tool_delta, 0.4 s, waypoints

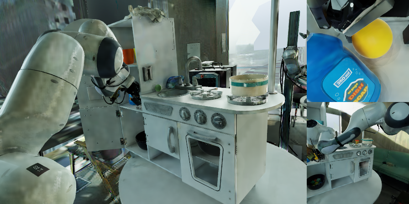R -75 262 1092, 54 74 40, -6 51 -86, 83. Camera 204, -3 24 97, 99 10 0

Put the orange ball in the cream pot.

R501491506502502500499
